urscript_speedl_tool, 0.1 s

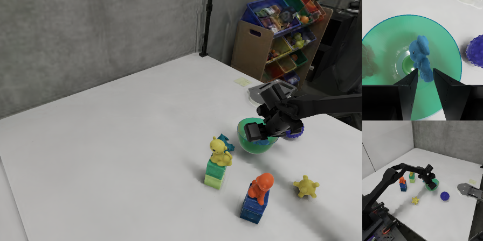R 321 600 627, -2 88 48, 98 -7 18, 25. Camera 675, 1 65 76, 100 -2 0

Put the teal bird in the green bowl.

speedl(in_tool([0.006, -0.007, -0.108, 0.04, -0.02, -0.09]), a=5)
rq_move(181)
